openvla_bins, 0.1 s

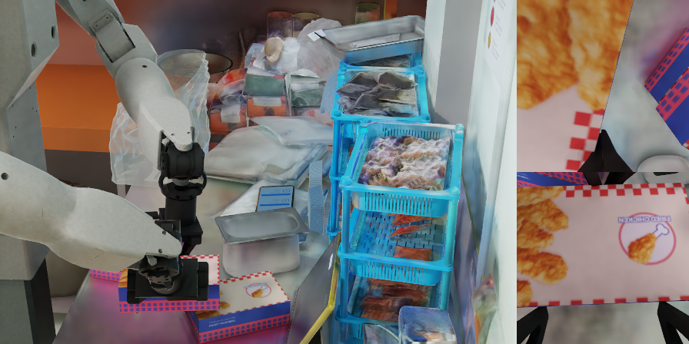R -153 211 1423, -2 40 92, 100 -1 2, 90. L -153 170 1549, -8 91 42, -26 -42 87, 0. Camera 938, 0 -90 -44

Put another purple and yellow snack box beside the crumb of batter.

118 129 126 128 133 130 255 120 129 126 128 135 131 0
